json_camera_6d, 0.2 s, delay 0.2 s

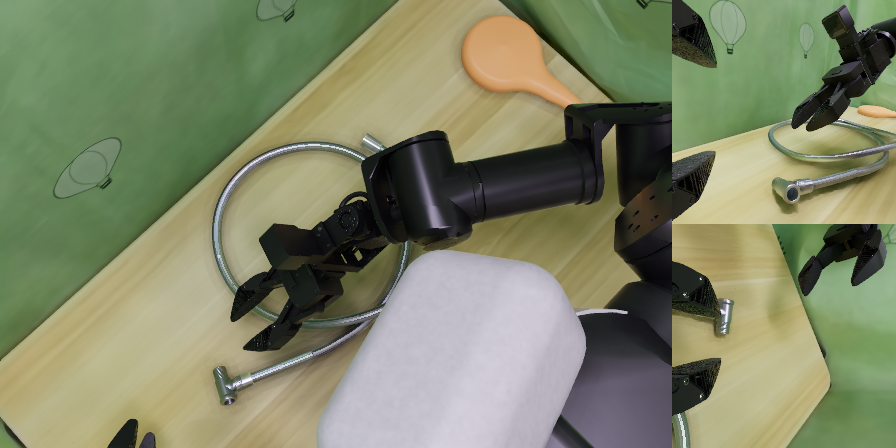R -130 150 1016, -68 58 44, -43 -81 41, 41. L -248 259 935, 19 -88 44, 1 45 89, 82. Camera 1118, 0 -21 -98
{"right": {"position": [-0.130, 0.150, 1.016], "rotation": [-0.592, -0.092, -0.801, -0.427, -0.807, 0.409], "gripper": 0.041}, "left": {"position": [-0.248, 0.259, 0.935], "rotation": [0.982, 0.162, -0.096, 0.013, 0.449, 0.894], "gripper": 0.082}}

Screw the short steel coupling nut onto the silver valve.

{"done": true}
